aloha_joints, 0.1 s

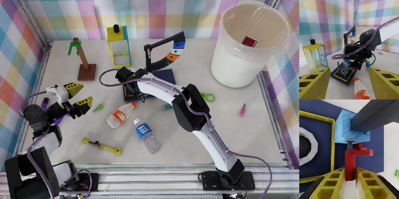R joints 47 140 118 -59 37 27, 417 -5 48, 52 -32 -79, 16 -88 46, 15. L joints 20 66 15 66 73 -14, 277 237 240, 61 -79 7, -79 -61 1, 63. Camera -166 -6 948, 50 1 -87, -1 -100 -1
[0.352, 1.149, 0.263, 1.147, 1.268, -0.251, 0.67, 0.825, 2.440, 2.056, -1.032, 0.643, 0.478, 0.16]

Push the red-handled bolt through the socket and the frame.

[0.352, 1.149, 0.263, 1.147, 1.268, -0.251, 0.68, 0.823, 2.399, 1.972, -0.933, 0.647, 0.485, 0.00]
